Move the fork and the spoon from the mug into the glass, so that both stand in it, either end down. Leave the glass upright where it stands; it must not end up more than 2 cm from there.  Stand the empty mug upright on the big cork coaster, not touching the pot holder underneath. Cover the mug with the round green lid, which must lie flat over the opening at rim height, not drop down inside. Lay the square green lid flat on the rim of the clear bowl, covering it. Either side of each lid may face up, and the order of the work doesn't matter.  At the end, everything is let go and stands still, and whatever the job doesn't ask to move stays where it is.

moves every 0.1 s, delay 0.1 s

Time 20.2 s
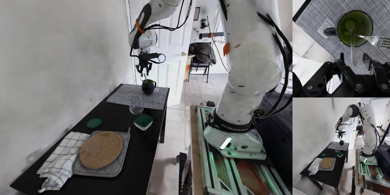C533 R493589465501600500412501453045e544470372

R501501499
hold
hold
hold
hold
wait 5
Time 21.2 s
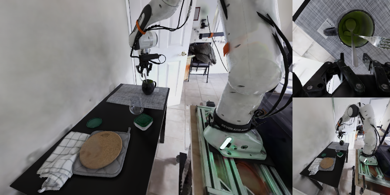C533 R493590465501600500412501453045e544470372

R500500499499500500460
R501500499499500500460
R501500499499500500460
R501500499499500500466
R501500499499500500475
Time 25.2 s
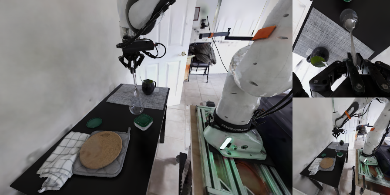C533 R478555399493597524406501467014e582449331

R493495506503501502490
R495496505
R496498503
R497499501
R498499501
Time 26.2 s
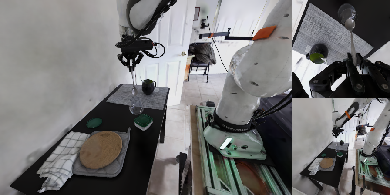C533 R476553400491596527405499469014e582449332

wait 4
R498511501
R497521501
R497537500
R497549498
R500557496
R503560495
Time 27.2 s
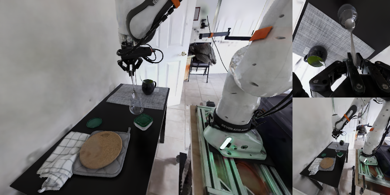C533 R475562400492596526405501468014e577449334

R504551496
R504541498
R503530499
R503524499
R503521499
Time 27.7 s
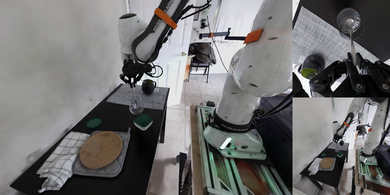C533 R475579399493596526405502467014e567451339

R503521498
R504516498
R504510498
R504505498499501502520
R503502499500501502520
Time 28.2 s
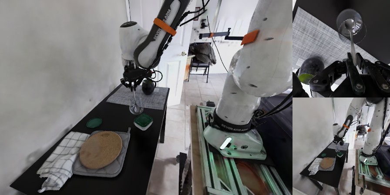C533 R475584399493596526405502468014e564452342

R503501499500501502520
R503500499500501502513
R504501498500501502505
R504501497
R503500497
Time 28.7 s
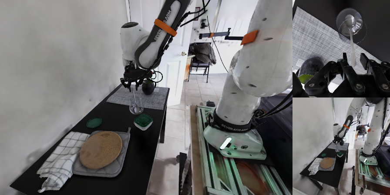C533 R476585400492596526405500468034e564452342

R502498497
R501497498
R501496499
R501497500
R501498500
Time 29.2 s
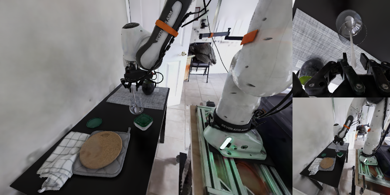C533 R476585399491596526405500469034e564451342

hold
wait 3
R501491499
R501482497
R502469496
R503459493
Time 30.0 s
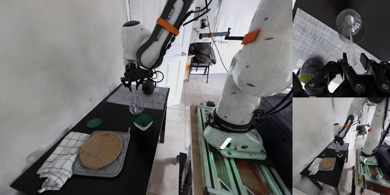C533 R476582399491596527405500469034e566451340

R504461502498494497500
R505466511497487495500
R505475524495477492518
R504482534494470490518
R502488540494465489516
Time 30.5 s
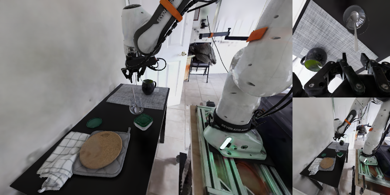C533 R480570403492596527410504457040e574450336

R500491541493462489507
R497495542493461489500
R495498543493460489500
R493500545493459490500
R492502545492459491500
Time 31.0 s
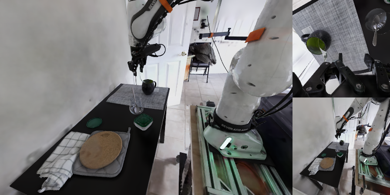C533 R484565418494598519440512421052e573450340

R492504547492458492500
R493505548492458492500
R494507549492458493500
R494509550492459494500
R493513549492459495500
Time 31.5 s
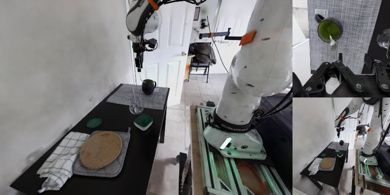C533 R487564434497599510488510401052e565453348

R492517549492459496500
R491522542492466497500
R489526536493474498500
R487522524495483499500
R486515515496490500500
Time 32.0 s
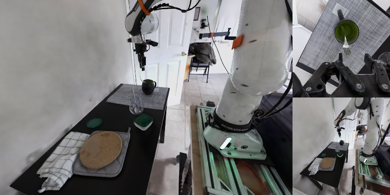C533 R489569448501600503529503404052e556457357

R485509507497494501500
R486504504497496502500
R487503503497497502500
R488503502497498502500
R490504503
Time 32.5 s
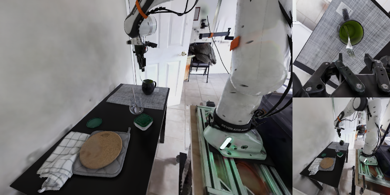C533 R488571450501600502534501406052e553459360

R493504503
R496503502
R498502501
hold
R501498499
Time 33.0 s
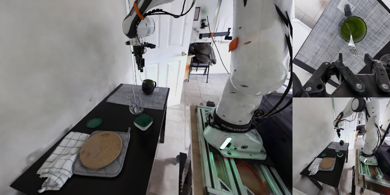C533 R485572451500600500535500406052e550461361

R501498499
R502498499
R502499498
R502499498
R502499498
R502499498
R502499498
R502504497500491500500
R501509495500481500500
R501515494500475500500
R501520493500474500500
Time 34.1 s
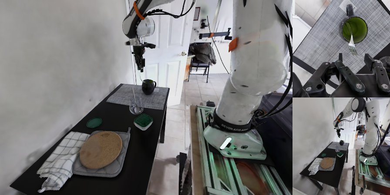C533 R486573450500600499544499410052e550461361

R499528495501481501500
R498535499502489501500
R498537501502494501500
R498536503501497501500
R498530504
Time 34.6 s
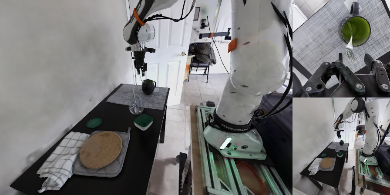C533 R486581448501600499560498420052e549462362

R497526504
R496518504
R496512503
R496508503
R496506503
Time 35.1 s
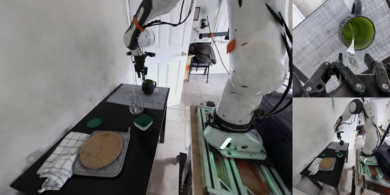C533 R487587448502600499560498420052e547464364

R496506503
R496506503
R497506502
R499505501
R500503501
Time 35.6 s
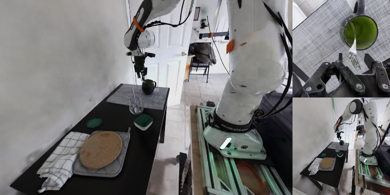C533 R486588449500600499561499421052e547464365

R500501500
hold
hold
R500499500500500500460
R500499500500500500460
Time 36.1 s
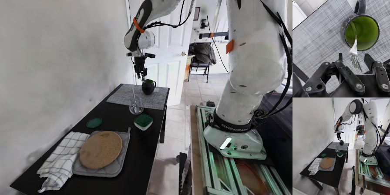C533 R486589449500600500561500421050e546465365

R500499500500500500460
R500499500500500500460
R500499500500500500468
R500499500500500500477
R500499500500500500479
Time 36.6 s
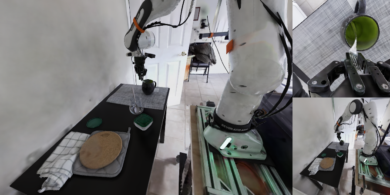C533 R486589449500600500561500421021e547464365

R500499500500500500479
R500499500500500500479
hold
R500491500
R500482499
R499469499
R499457498
R499443496
R499434495
